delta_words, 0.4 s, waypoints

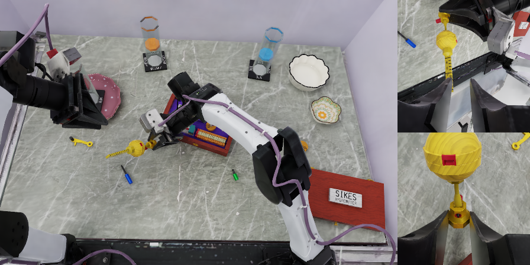R -94 769 298, -78 47 -42, -53 -14 83, 25. L -198 589 280, 63 75 20, 75 -65 6, 24. Camera 851, 4 92 40, 100 -5 0

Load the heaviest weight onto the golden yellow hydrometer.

R left 51 up 82 away 88 tipnear 7 cw 26 tipleft 14 close 14 L left 32 up 96 away 84 tipaway 44 ccw 6 tipleft 13 open 15
